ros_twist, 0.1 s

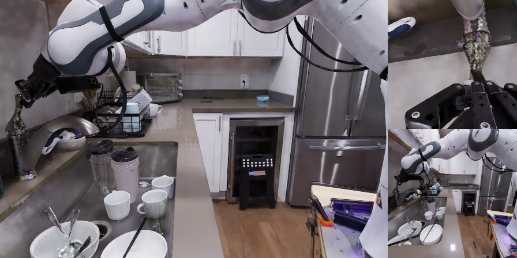R 916 81 227, 70 9 -70, -12 99 1, 0. Camera 246 530 323, 35 -91 -25, -93 -36 1

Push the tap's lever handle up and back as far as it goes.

twist: {linear: {x: 0.020, y: 0.006, z: -0.003}, angular: {x: 0.00, y: 0.00, z: 0.00}}
gripper: {position: 0.000}
